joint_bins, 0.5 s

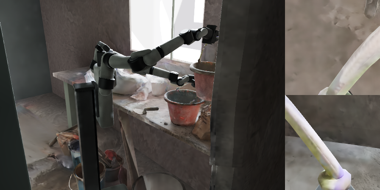R joints -80 67 -32 -72 0 -15 -47, 579 -391 641, 94 17 -31, 30 6 95, 14. L joints -66 -14 -60 -40 -19 25 4, 705 -138 303, 94 -30 -16, -16 0 -99, 14. Camera -366 -1569 827, 35 87 -34, 93 -38 0

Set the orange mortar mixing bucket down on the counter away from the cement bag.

128 128 128 128 128 128 128 0 125 137 119 113 138 137 131 152
